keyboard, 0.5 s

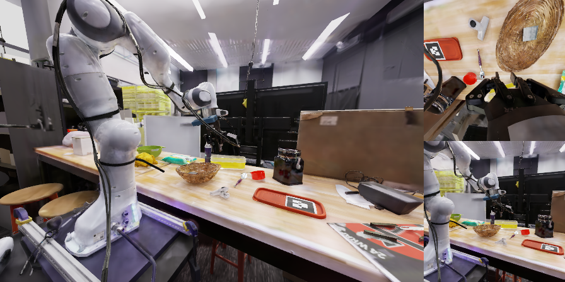R 31 146 745, 19 98 -3, -80 17 57, 38. Camera 306, 0 13 99, 100 -1 0

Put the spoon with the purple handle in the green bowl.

> d54 f26 s36 q1 j4 x1
